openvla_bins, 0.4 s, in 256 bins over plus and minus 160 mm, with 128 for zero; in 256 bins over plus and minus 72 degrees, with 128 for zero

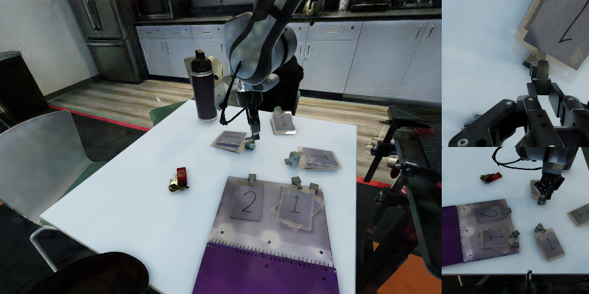R 114 -42 714, 20 80 56, -2 -57 82, 20. Camera 467, -7 -79 -61

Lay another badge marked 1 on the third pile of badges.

128 128 128 128 128 128 0
